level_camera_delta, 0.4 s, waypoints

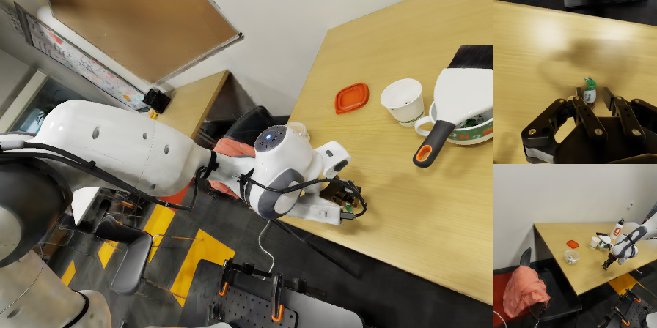R -190 614 310, 0 100 0, -90 0 44, 38. Camera 636, -54 59 61, 74 67 0

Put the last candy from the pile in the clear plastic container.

R505506504500500500462
